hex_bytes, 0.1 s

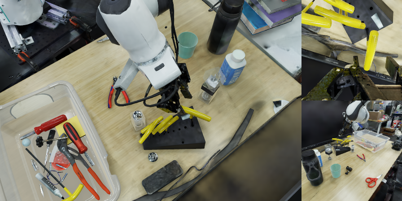R 96 636 310, 46 87 -20, 40 0 92, 48. Camera 823, 1 89 45, 100 -1 0

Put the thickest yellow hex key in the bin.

80580B874800800800746
